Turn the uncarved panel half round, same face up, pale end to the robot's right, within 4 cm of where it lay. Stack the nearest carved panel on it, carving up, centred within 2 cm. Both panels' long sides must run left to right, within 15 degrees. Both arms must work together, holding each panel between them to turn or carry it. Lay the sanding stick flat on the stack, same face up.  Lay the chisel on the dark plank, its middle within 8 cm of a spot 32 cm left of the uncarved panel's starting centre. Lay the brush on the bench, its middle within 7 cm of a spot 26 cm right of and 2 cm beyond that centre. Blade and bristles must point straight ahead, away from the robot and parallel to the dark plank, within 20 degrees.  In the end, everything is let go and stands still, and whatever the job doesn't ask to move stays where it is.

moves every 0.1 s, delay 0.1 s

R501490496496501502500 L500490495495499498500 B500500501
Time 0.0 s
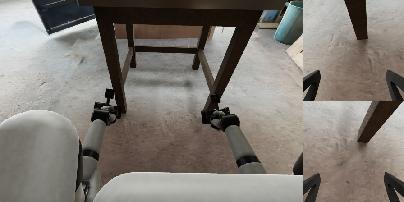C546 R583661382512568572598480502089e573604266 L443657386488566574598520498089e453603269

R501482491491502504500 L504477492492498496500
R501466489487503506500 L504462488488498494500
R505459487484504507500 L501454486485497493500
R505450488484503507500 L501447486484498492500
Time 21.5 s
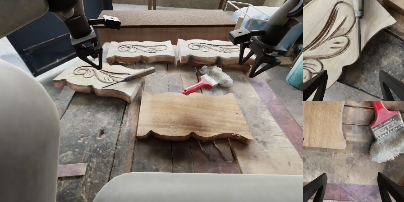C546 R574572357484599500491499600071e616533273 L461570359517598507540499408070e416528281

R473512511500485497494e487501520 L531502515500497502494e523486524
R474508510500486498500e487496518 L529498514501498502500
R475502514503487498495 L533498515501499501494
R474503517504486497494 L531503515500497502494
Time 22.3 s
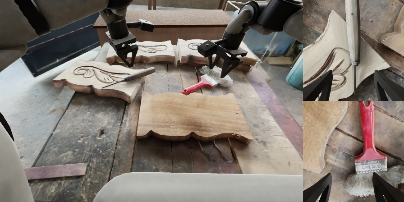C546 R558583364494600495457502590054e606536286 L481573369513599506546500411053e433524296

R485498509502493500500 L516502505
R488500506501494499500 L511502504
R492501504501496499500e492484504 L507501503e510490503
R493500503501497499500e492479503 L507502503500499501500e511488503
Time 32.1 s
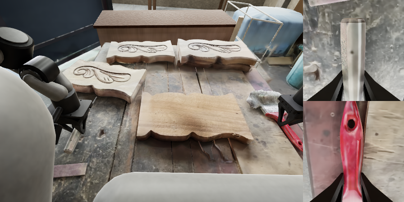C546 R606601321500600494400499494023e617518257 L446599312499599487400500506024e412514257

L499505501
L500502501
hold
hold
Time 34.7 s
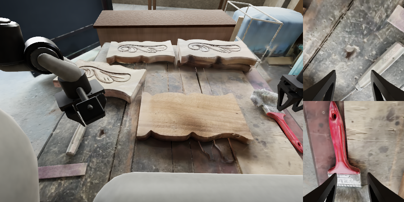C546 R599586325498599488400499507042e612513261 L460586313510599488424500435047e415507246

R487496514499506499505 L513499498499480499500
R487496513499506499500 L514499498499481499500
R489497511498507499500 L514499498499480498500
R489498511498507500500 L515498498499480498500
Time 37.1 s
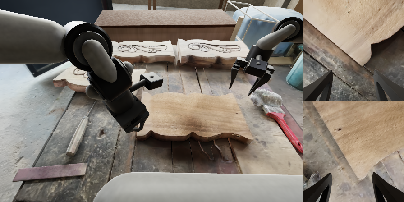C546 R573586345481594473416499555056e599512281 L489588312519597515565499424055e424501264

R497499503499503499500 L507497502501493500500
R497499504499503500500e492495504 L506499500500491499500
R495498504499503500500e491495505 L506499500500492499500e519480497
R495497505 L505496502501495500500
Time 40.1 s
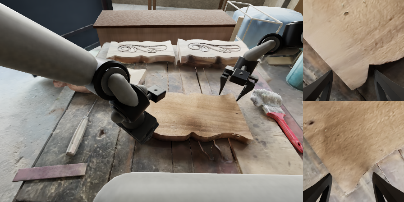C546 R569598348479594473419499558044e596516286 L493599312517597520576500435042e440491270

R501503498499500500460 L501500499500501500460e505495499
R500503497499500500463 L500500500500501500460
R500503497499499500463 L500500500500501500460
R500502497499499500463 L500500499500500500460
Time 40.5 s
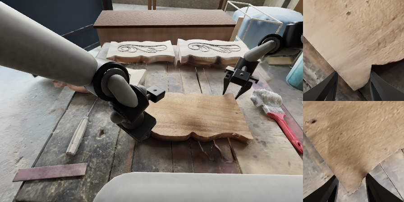C546 R570598348480594474419499558038e596515286 L493599312517597520576500435042e441490269

R499502498
R499502498
R500502498
R500502498
R500502498
R500502498
R500502498
R500502498
R500502498
R500502498
R500502498
R500502498
R500502498
R497497496 L503494502
R494492494 L506489504
R498481492500504500490 L503480507500504501490
R500471490500506500490 L503471513501507499490
R502470490502510501490 L502472524503512498490
R502475489503513501490 L500478532504515498490
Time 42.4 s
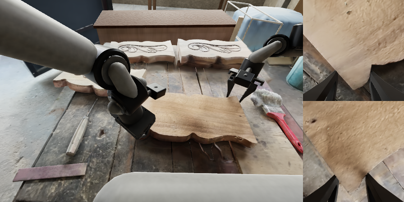C546 R572593342478594473427502568037e599511278 L491593316518597514568498427041e441489268

R501484484502516501490 L500487532503517499490
R501488482502517501490 L502491531502518499490
R500489482503517502490 L504492533502518498490
R501489481503517501490 L506492533502518498490
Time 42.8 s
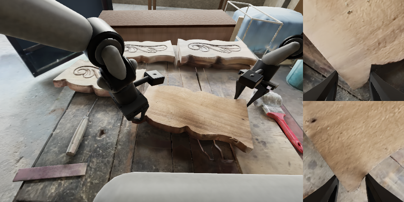C546 R574593334473594478442503582037e602506268 L489592326521597511552498414041e441490269

R499488482503517501490 L509493533502519498490
R497488483503517501490 L510493533502519498490e503506516
R495489483503517501490 L512492532502519498490e504507517
R494489483503517501490 L514493530502519498490
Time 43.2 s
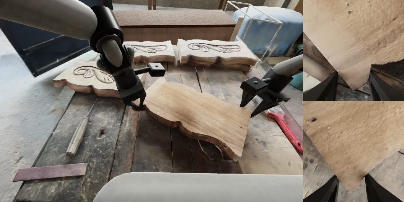C546 R574593325469594485464503593036e604502255 L489592338524597506529498404041e443492276

R492489483503518501490 L516493530501519499490
R492489484503518501490 L518493530502520498490
R490489485504517500490 L520493529502520498490
R488490485503517500490 L520493527501520499490
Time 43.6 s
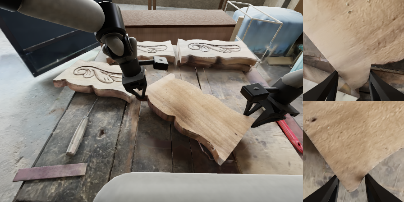C546 R571593316466594493488503599036e605501243 L492592350525597501505499400041e447496283

R488489486503518500490 L523493526500520499490
R487489487504518501490e504508467 L524493526501520498490
R486490488504518500490e504509470 L526494524501520498490
R485492489503518501490 L526495522500520499490
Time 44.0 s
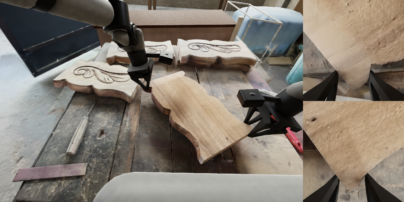C546 R566592308466594502513503599035e605502232 L498591361525597495480500402041e452501291

R483493489503518500490 L527495519500520500490
R483492490504517500490 L529494519500520499490e515518520
R482492491503517500490 L530494517500520499490e516519520
R482492493503517500490 L530497515499520499490
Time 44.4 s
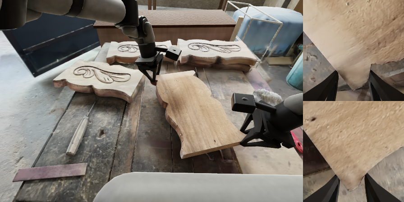C546 R558592301468594511541504591034e606504227 L507591370522597488454500411040e459509300

R481494495503516499490 L528499512499519499490
R484497499504514499490 L529499510500518499490
R491497502503508499490 L520499504500511500490
R494502503502504499490 L515504500500508500490
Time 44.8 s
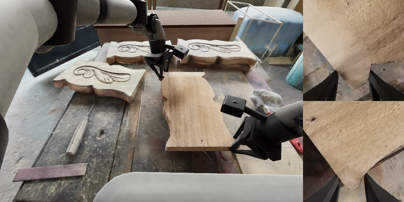C546 R553594298470594515556504583033e606504230 L513593375520597484440500420040e465516305

R495504505504503499490 L512505501500506499490
R495506506504502499490 L512505501500506499490
R496503506503501500490 L510502499500505500490
R498501505503500500490 L507500499500504500490
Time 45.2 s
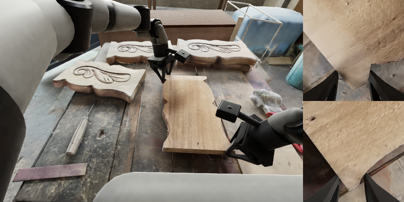C546 R551597298472594517559503581033e607504233 L515597376520597484437500422040e468519307

R499501504503500501490 L506501499500503500490
R500503503 L506503499
R502504503 L505504499
R502504503 L504506499
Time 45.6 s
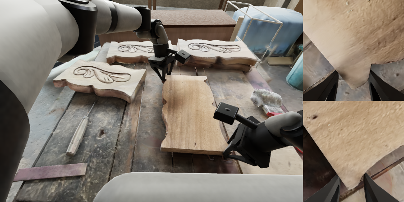C546 R551598298471594518558502581032e607504234 L515597377520597485437501423040e469520307

R502503503 L503506498
R503501503 L503504498
R500500500500500500490 L500500500500500500490 B500500500
R500500500 L500500500
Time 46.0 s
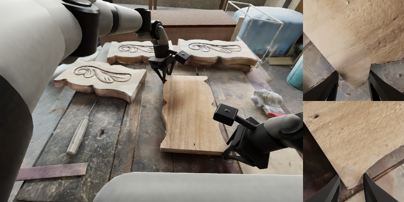C546 R551599298471594519558502581031e607504234 L516598377521597485436501423040e469520308

R500495502
R500495502
R500492502
R500492502500500500515 L500501499500500500515
R499494501500500500515 L500500500500500500515
R499495501501500500514 L500499500500500500514
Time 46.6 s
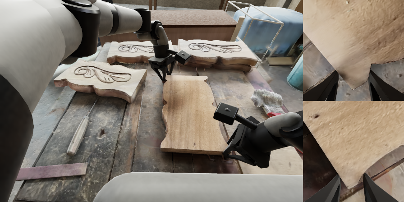C546 R551598298471594518558502581042e607504234 L516599377521596484436501423051e469521308

R500496502 L500497501
R501497502 L500497501
R501497502 L500498501
R500497501 L500497501
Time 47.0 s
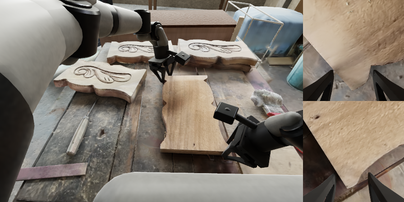C546 R551598298471594519558502581044e606504232 L516599377521596484436501423053e469520307

R501484500 L499485501
R502471499 L498472502
R503461507501497501500 L496461495500497500500
R506461513500493500500 L492457490500493499500
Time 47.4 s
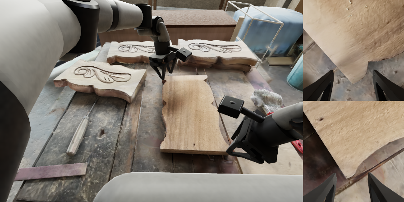C546 R551589298470594518557503582044e606503229 L517591376521596484436501423053e467516305

R509476525500488499500 L488472479500489500500
R512492534501486498500 L483491471500485500500
R506501528500488499500 L487501474500488499500
R503502525499487500500 L487499475500487499500
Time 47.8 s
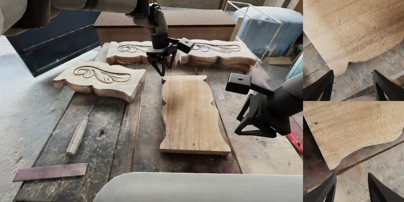C546 R556582309470594514544500590044e605501232 L513585365523596486448500415053e459505298

R505503530499485500500 L487497472500485499500
R508503528499487499500e495492527 L489498473499488500500e479486480
R504504526498487499500e495494529 L490498475500487499500e479488480
R503502530499484499500 L490500471500484498500
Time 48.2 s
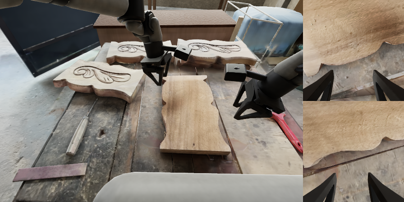C546 R559583320469595508527501596044e604499242 L509585355526596490465500406053e452499290

R503503527500487499500 L493499473500488499500
R501505525499487499500 L492499474500488500500
R500505529498484499500 L493499470500485499500
R500503527499487499500 L495500473500488499500
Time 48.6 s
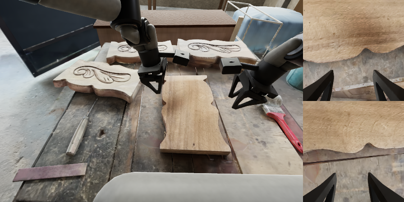C546 R561583333470595503508500600044e603499253 L507585343529595495482500402053e446495283

R498505525499487500500 L496500474500487499500
R495506528499484500500 L497500470500484499500
R498504527499487499500 L498502471499488499500e487498485
R495505524499487499507 L499501474500488499500e487500488
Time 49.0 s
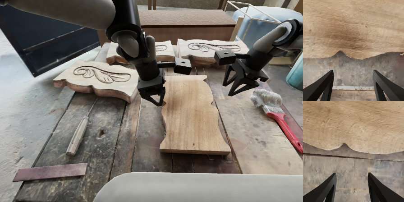C546 R561583346471596497489499599045e600502267 L506586330531595500502500400053e442492275

R493505529499484499507 L500501471500485499500
R493505526499487499500 L504500472500489499500
R491507523499487499500 L504500474500488499500
R489507527499484499500 L504500471500485499500
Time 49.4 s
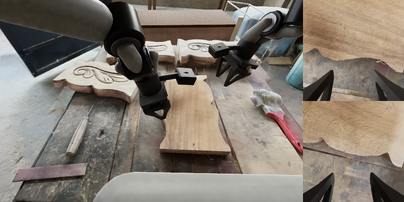C546 R559583355473596493474499596050e598505276 L507586322532594506518501402053e439492272

R491505527499487499500e491520530 L504502470499489500500
R491506520499488499507e492519525 L502501476500490500505
R492508516498488500507 L501500480501489500505e494501495
R495508517498490500500 L502502477499491500500
